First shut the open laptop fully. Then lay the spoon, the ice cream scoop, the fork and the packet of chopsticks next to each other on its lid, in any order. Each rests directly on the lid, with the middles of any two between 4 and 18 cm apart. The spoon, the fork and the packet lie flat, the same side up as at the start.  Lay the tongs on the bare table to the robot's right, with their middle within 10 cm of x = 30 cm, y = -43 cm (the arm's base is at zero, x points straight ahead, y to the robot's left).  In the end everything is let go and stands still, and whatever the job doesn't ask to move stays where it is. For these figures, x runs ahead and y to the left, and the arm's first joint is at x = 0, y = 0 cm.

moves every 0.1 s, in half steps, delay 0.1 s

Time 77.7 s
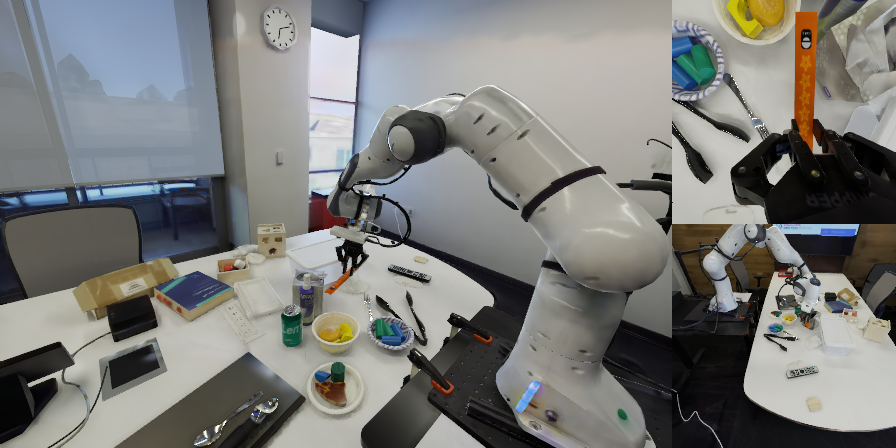C520 R517635476486597482413497548027e553500397

R516454408498500492490
R510454410500502492490
R506456407502504493490
R499456399502504493490
R503462414502504493490
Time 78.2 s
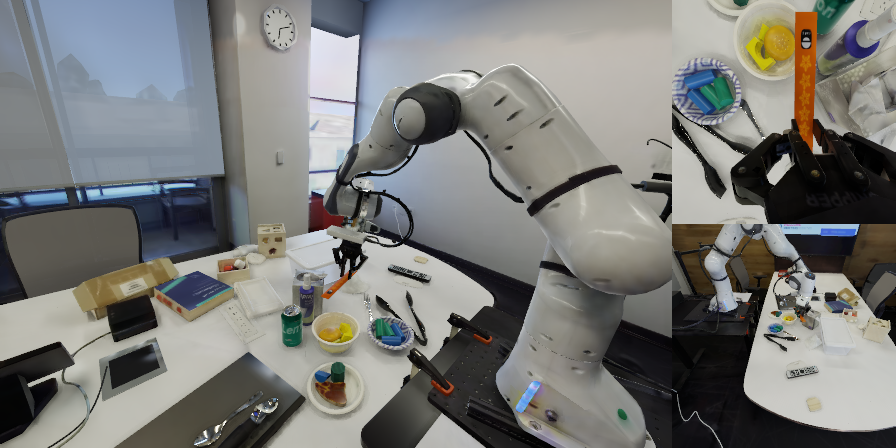C520 R514630461487597480412498548027e553490389

R496462412502504493490
R493464413502506493490
R489464406502506493490
R495468421503506495490
R488470420503504495490
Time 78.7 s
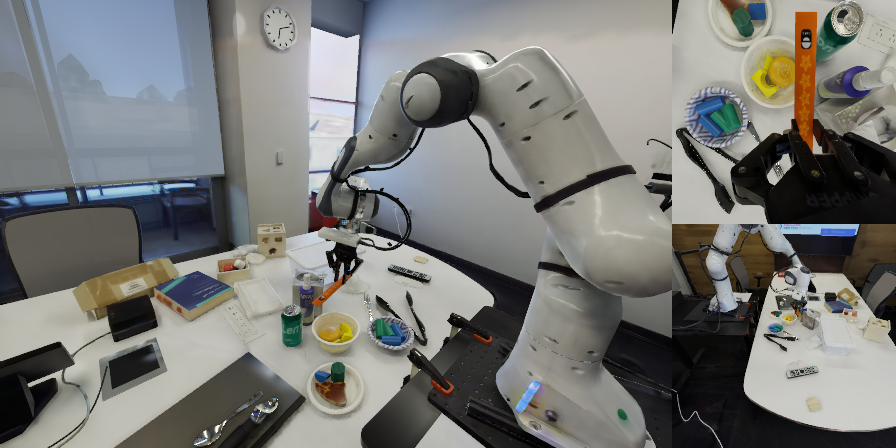C520 R508627447488597480413499549027e553484381

R483470417501506496490
R475470409501506496490
R481474424501506498490
R475476424503506497490
R470478423503506497490
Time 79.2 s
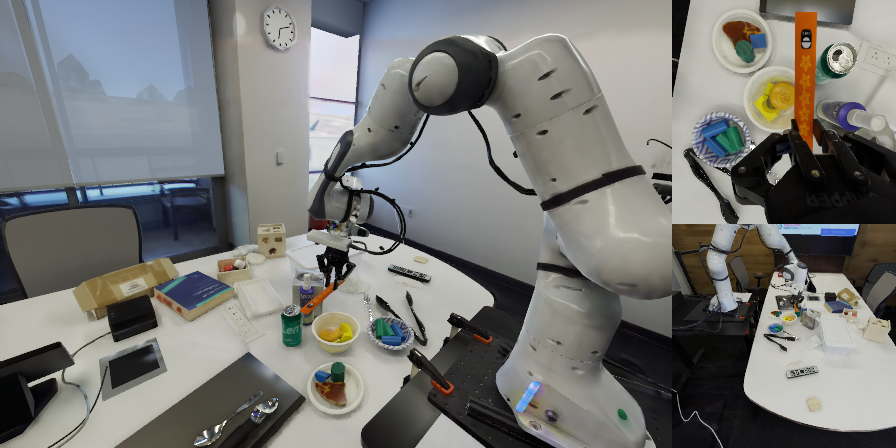C520 R501624435488597481413499550027e553480374

R463478417501506498490
R473478433501506498490
R469480434501506498490
R465482435503506497490
R456484429503506497490
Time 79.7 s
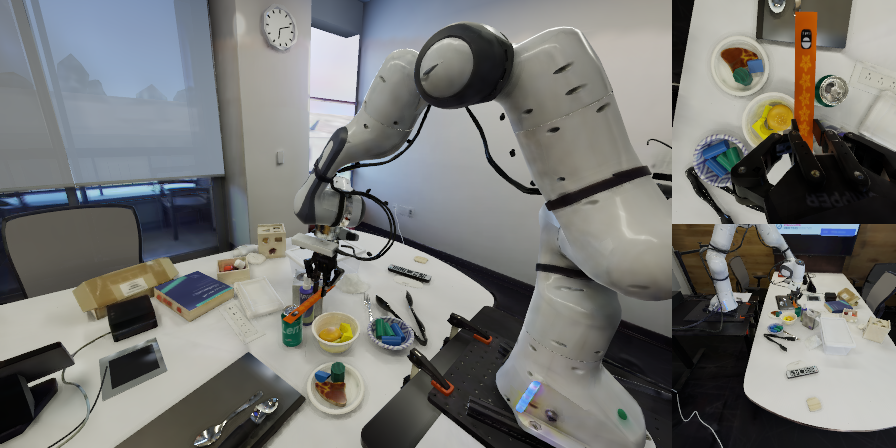C520 R492623424488597481414499552027e552479369

R467484441503506497490
R459488441501506498490
R454488444501506498490
R441490444501506498490
R453492457503506497490
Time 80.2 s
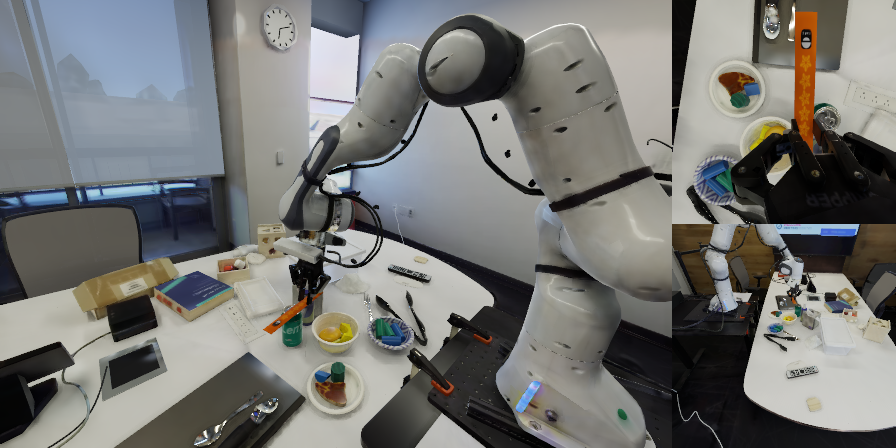C520 R481622413487597480415500553027e550479364

R447500459503506497490
R442510462503506495490
R433518458505506495490
R446518469505504495490
R441526468505504495490
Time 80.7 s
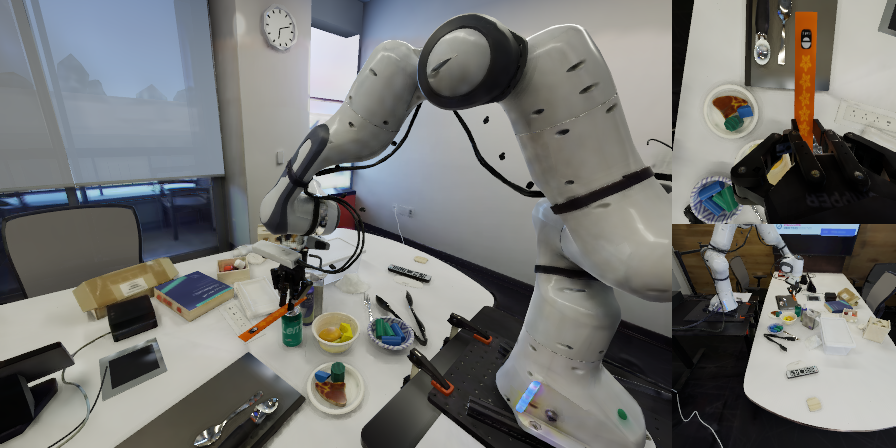C520 R471622405486597480416499555027e547481361

R438530469505504495490
R427532468505506495490
R441528475505506495490
R441534475505504495490
R439540473503504495490
